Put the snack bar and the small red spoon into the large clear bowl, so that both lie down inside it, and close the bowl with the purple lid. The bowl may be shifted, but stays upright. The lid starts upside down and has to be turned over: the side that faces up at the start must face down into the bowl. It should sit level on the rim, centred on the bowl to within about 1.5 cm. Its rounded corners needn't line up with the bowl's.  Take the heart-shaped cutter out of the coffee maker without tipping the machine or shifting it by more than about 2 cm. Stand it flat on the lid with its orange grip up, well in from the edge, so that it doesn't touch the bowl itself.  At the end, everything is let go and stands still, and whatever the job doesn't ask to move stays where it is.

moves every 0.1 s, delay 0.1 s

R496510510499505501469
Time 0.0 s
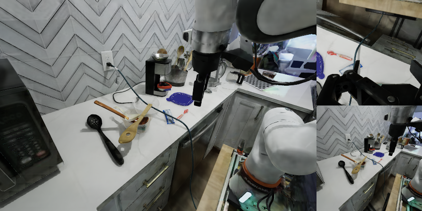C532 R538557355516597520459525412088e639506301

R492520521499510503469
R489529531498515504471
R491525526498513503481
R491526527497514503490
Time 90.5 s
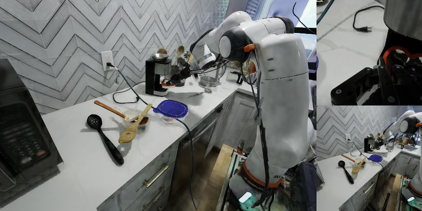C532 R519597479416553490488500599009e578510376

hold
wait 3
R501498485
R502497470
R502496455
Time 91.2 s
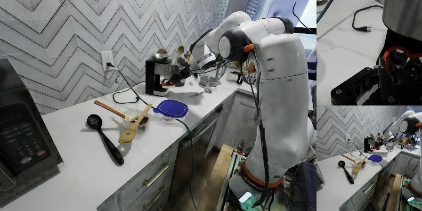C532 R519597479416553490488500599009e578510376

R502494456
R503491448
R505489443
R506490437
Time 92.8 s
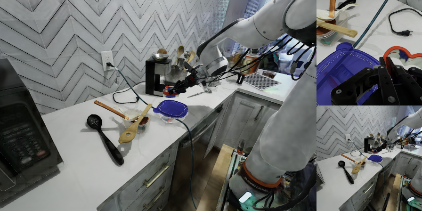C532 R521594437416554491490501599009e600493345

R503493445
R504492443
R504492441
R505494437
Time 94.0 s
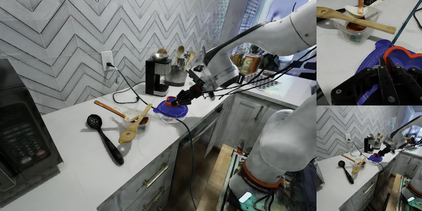C532 R522598411417555490489501599009e615492328

R497507491501500502525
R498506491501500502525
R498505491501500502525
R498505490501499502516
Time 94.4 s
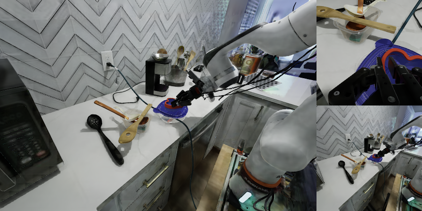C532 R522598411417554491490501599023e615492328

R498505490501499502507
R499504491
R500502494
R500500497
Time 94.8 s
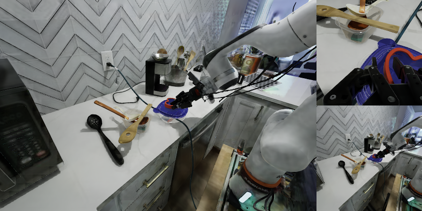C532 R522600409416554490489500599035e615492329

R500498499
R500497500
R500497500
R500497500
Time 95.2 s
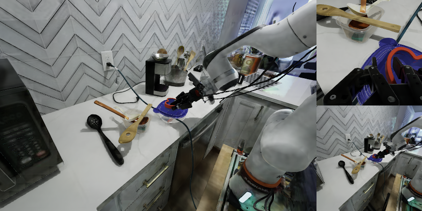C532 R522600408416553490489500599035e615492329

R505494500
R510492500
R521487501
R531483502
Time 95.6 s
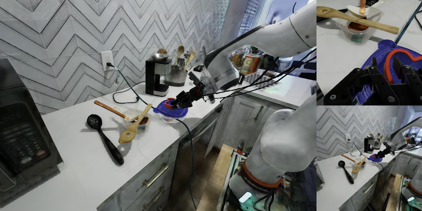C532 R522599409415552491489499599035e617493327

R536467501
R536453499
R526445496498499500540
R516442495498499500540
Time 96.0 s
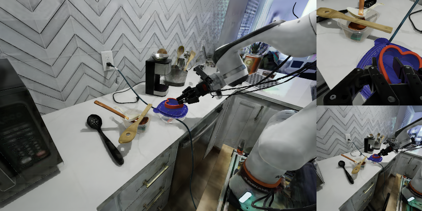C532 R531591411415553492490498599036e622494320

R508459494498499499540
R504477495497499497539
R504493495497498496531
R504502496497498495522
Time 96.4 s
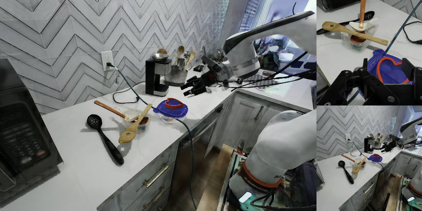C532 R533577410413550494491497600068e628498311

R504505498497498495513
R505505498497498495500
R504504499497499496500
R502502502498499497500
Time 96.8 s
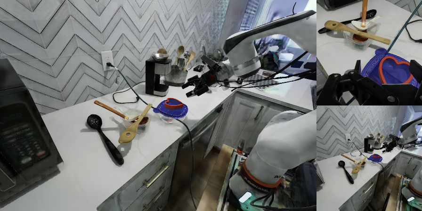C532 R533578409415552492490498599086e628498310

R501501503
R499501503
R499501503
hold
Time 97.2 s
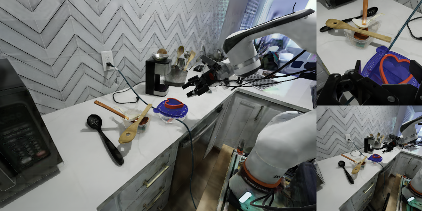C532 R534578409416553491489500599086e627497311

hold
hold
hold
R500499499
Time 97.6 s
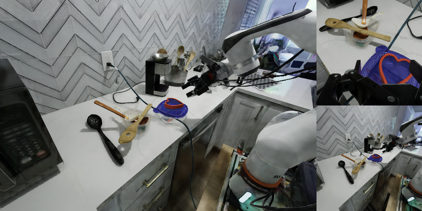C532 R534579410416554490489501599086e626497312

R500499498
R500499498
R500499498
R500499499
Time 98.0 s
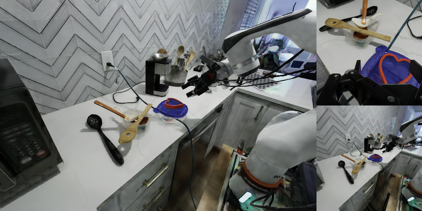C532 R534579410416554490489501599086e626497312

R500499499
R500499499
R500499499
R500499499
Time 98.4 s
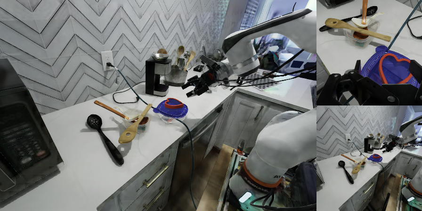C532 R534579410416554490489500599086e626497312

hold
hold
hold
hold
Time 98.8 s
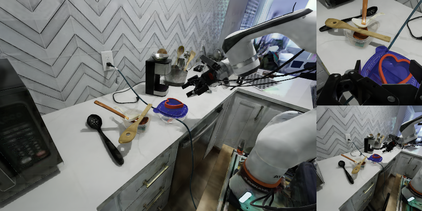C532 R534578410416554491489500599086e626497311

hold
hold
hold
hold
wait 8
done
